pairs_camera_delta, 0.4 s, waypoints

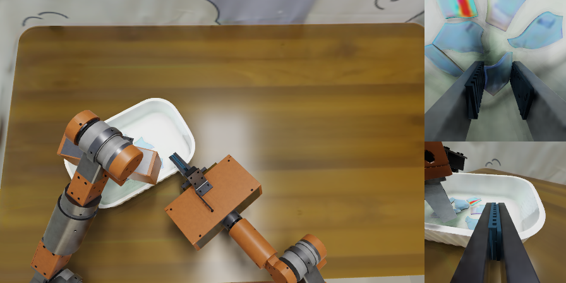R -69 39 707, -63 -61 49, 76 -62 21, 0. L -179 62 736, -4 28 96, 97 23 -2, 26. Camera 768, 3 -27 -96

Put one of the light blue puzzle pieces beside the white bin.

R: position x=+0 y=+0 z=+0 rotation rx=+0.0 ry=+0.1 rz=+0.0 | L: position x=+3 y=-3 z=-4 rotation rx=+0.5 ry=+0.4 rz=+0.0 grip=-6
